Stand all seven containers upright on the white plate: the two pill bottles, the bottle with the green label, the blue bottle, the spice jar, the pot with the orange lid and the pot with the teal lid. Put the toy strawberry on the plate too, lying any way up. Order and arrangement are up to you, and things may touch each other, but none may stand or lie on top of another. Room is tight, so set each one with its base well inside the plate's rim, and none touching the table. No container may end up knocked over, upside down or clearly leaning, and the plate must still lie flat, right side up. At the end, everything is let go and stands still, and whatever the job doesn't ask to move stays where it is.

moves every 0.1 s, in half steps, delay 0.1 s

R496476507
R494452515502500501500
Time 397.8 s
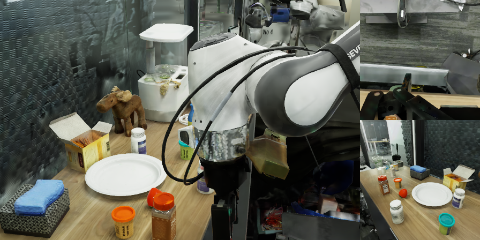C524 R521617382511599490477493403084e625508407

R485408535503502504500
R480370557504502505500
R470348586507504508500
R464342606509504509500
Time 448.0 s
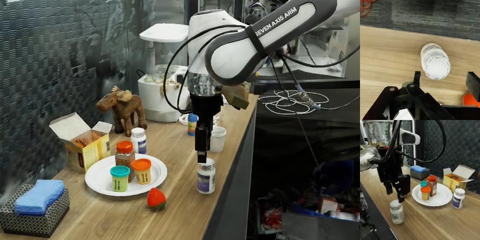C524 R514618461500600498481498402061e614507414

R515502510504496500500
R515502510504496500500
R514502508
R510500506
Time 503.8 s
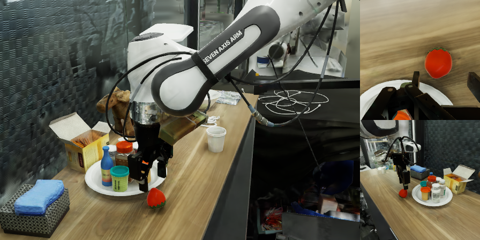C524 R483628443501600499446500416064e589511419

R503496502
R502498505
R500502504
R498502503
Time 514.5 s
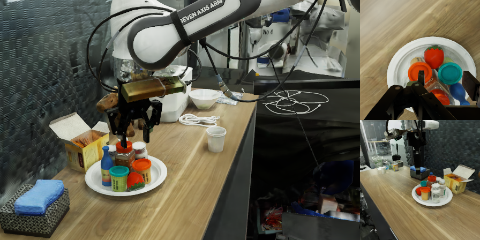C524 R471603461498600500414498448052e583513423

R438420600
R434458598498500495500
R434486589498500492500
R451504560498500492500
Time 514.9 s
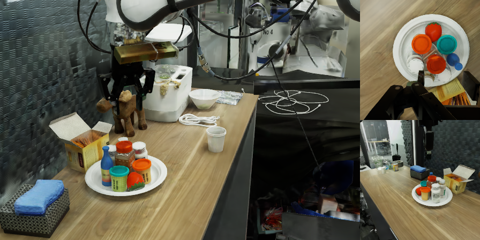C524 R465591473497600501414498448052e579515426

R464508535497500494500
R477506517497500494500
R488500509
R493498508
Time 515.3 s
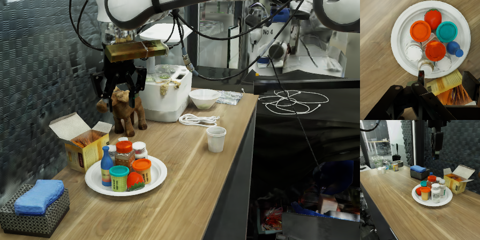C524 R462592476498600501414499448052e573518429

R493498508
R493500508
R493502508
R495502504
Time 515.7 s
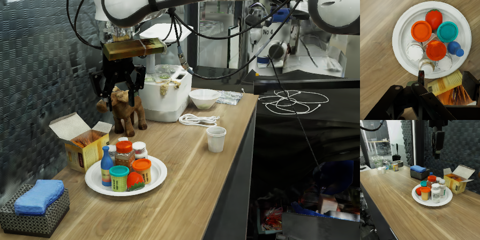C524 R461592477501600500414501448052e572520430

hold
hold
R502498497
R502498497
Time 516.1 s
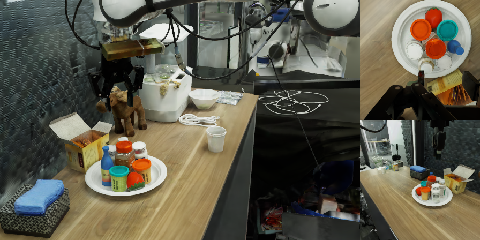C524 R460592478501600500414500448052e571520430

hold
hold
hold
hold
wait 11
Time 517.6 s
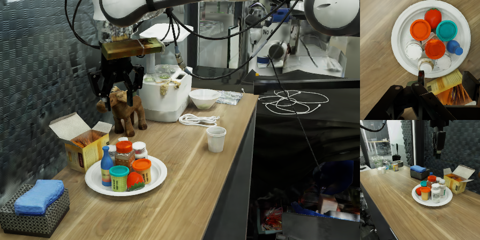C524 R461592477501600500414500448052e571520430

hold
hold
hold
hold
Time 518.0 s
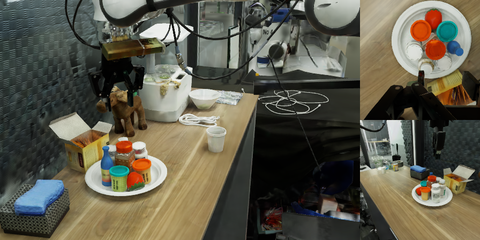C524 R461592477501600499414500448052e571520430

done
